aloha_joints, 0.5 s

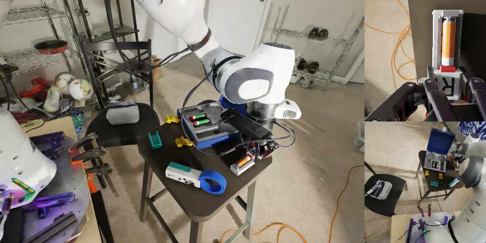R joints -17 43 -7 -95 -3 141 -20, 634 -287 -22, 1 -13 -99, -2 99 -13, 35. Camera 223 -494 441, 41 65 -64, 86 -52 3
[-0.292, 0.751, -0.117, -1.667, -0.048, 2.457, -0.345, 0.40]

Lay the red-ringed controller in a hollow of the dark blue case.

[-0.276, 0.542, -0.122, -1.784, -0.053, 2.358, -0.332, 0.00]
